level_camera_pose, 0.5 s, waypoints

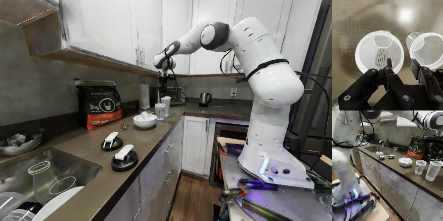R -26 89 948, 1 100 2, -37 2 -93, 40. Camera 284, 0 23 97, 100 -1 0
R493522487501600502463502407040

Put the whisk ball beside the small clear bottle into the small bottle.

R484518480503599510467511406059
